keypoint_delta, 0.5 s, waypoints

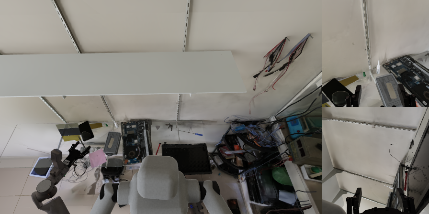R 133 1090 213, -33 -27 90, 5 95 30, 69. L -459 930 344, 36 24 90, 93 -1 -37, 70. Camera 1182, 0 83 55, 100 0 0

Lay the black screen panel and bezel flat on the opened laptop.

R488515477525527529510543497
